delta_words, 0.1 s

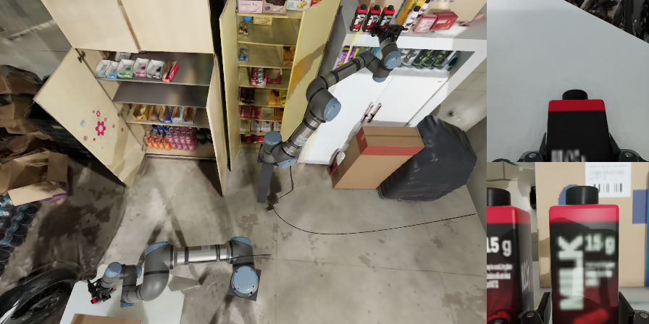R 801 823 1383, 8 -4 100, 100 2 -8, 61. L -881 1702 21, -51 75 -42, -63 0 77, 51. Camera 1725, 0 87 49, 100 0 0

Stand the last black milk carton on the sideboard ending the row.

R up 1 near 1 tipaway 0 close 1 L up 2 near 1 close 40
